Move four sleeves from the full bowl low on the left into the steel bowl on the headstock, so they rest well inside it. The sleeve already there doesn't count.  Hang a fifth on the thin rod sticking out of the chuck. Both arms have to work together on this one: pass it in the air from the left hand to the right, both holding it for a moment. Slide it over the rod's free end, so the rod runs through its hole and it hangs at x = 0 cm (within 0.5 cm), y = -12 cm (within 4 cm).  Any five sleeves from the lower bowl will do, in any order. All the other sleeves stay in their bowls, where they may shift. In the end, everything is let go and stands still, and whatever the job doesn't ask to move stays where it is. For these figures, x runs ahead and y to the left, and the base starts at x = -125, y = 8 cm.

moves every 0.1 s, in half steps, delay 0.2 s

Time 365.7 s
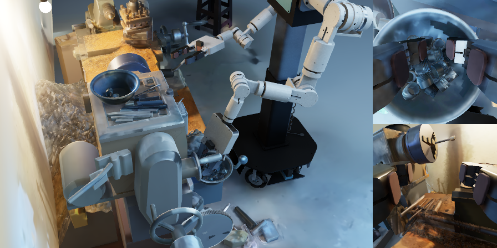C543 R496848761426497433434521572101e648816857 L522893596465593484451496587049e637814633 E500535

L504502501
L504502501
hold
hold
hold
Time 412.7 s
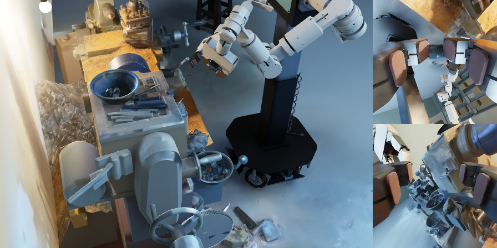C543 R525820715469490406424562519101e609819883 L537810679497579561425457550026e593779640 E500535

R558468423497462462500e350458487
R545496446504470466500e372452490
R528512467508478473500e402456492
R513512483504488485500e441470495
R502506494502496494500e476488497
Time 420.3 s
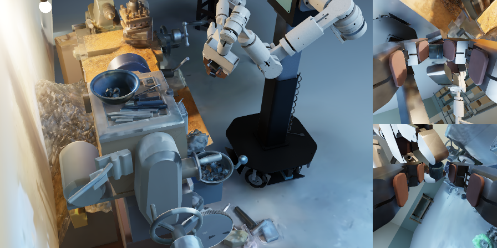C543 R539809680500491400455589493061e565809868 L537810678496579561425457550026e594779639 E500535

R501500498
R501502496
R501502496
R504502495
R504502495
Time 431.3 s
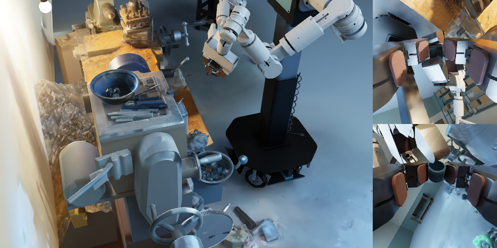C543 R540809677500491400454589492025e566810866 L537810679497578562425457550027e594779640 E500535

hold
hold
hold
hold
hold
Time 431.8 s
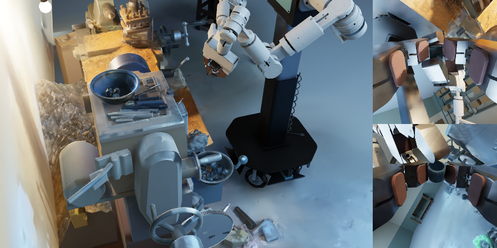C543 R540809677500491400454589492025e566810866 L537810679497579562425457550027e594779640 E500535

hold
hold
hold
hold
hold
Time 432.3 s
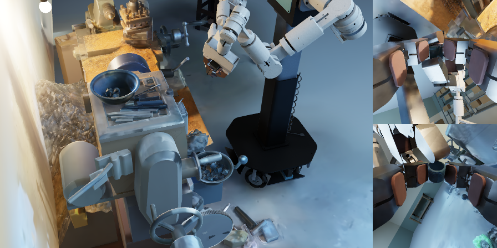C543 R540809677500491400454589492026e566810866 L537810679497579562425457550027e594779640 E500535

hold
hold
hold
hold
hold
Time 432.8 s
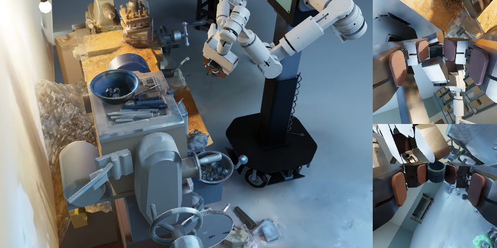C543 R540809677500491400454589492027e566810866 L537810679497579562425457550027e594779640 E500535

hold
hold
hold
hold
hold
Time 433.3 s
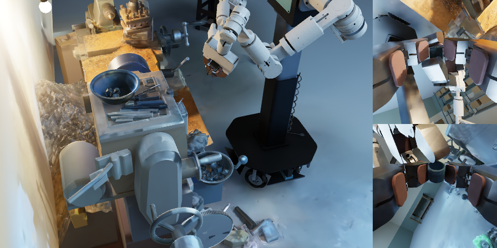C543 R540809677500491400454589492026e566810866 L537810679497579562425457550027e594779640 E500535

hold
hold
hold
hold
hold
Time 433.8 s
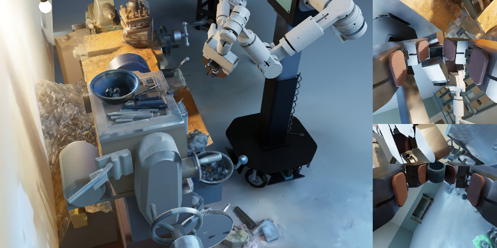C543 R540809677500491400454589492027e566810866 L537810679496579562425457550027e594779640 E500535

hold
hold
hold
hold
hold
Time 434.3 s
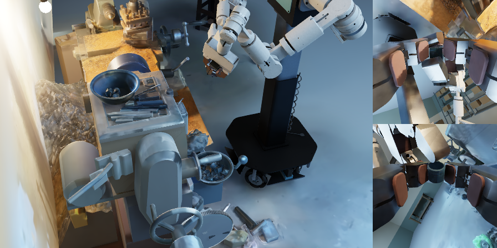C543 R540809677500491400454589492025e566810866 L537810679496579562425457550027e594779640 E500535

hold
hold
hold
hold
hold
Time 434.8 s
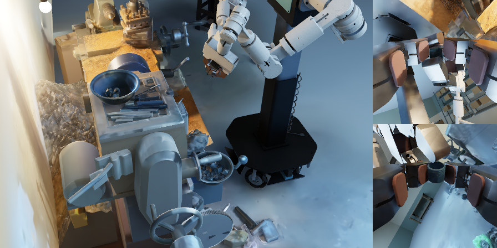C543 R540809677500491400454589492026e566810866 L537810679496579562425457550026e594779640 E500535

hold
hold
hold
hold
hold
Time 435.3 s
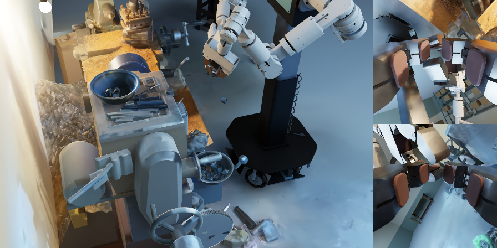C543 R540810677500491400454589493025e566810866 L537810678496579561425457550026e594779639 E500535

hold
hold
hold
hold
hold
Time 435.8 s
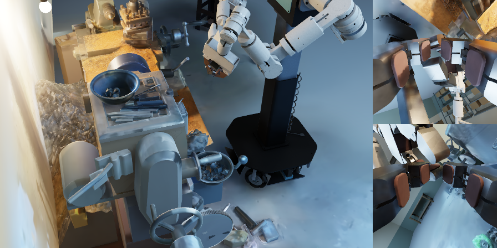C543 R541810677500492400454589492026e566810866 L537810678496579561424458550027e594779639 E500535

hold
hold
hold
hold
hold
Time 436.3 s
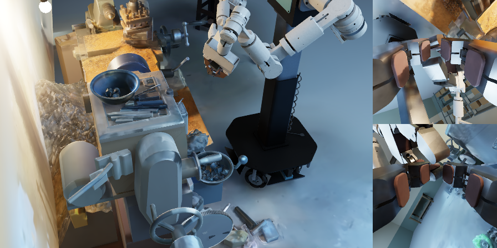C543 R541810677500492400454589493026e566810866 L537810678496579561425458550026e594779639 E501537

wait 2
E550635
E550635
E520591
E501526
hold
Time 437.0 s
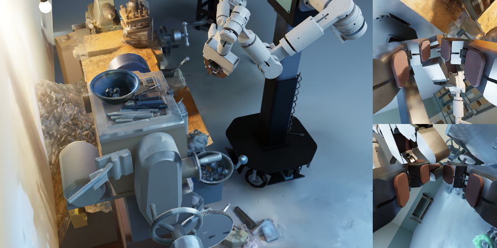C543 R541810677500492400454589493026e566810866 L537810678496579561425458550026e594779639 E510558

hold
R496500509502500501540 L499498497500500500540
R491502518500500500540 L499496493500500500540
R487502522500500500540 L498496486501500498540
R486504524500500500536 L495496482500500500536
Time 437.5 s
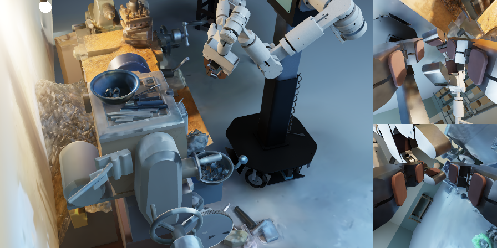C543 R540809679500492400454589493066e565809867 L537810678496579562425457550067e594778638 E510562

R486504524500500500517 L494494481500500500517e503490470
R488504519 L495494482e505490471
R489502517 L496498480
R489502517 L495496484
R490502515 L496496485
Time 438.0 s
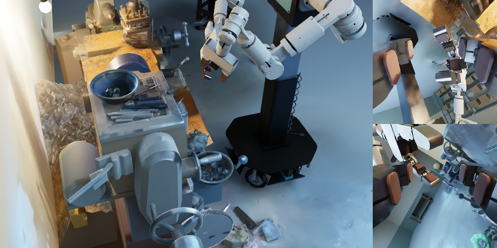C543 R536811684500492400454589493101e564808871 L536809674497578562425457550100e594776634 E510562

R493502514 L498496486
R494502513 L497496487
R495502511 L496496489
R495502511 L496496489
R496502509 L498498490
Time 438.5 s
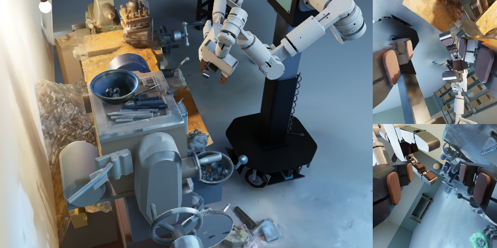C543 R534811688500492400454589493101e563806874 L536808670497579562425458550101e594774632 E510562

R497502505 L498500495
R498500504 L498498495
R497500505 L499498493
R497500505 L499498493
R497500505 L498498495
